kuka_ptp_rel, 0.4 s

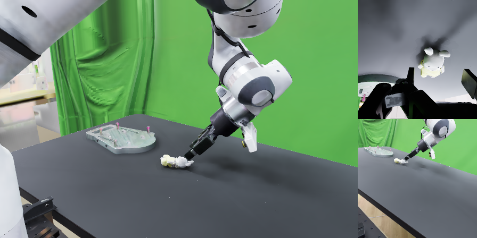R joints -35 54 40 -98 7 119 -126, 567 130 56, -33 60 -72, -88 -48 0, 64. Camera -62 -397 418, 70 64 -30, 67 -74 0

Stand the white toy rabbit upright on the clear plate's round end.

PTP_REL {A1 1.09, A2 1.73, A3 -0.22, A4 -0.94, A5 -0.49, A6 2.84, A7 0.19}
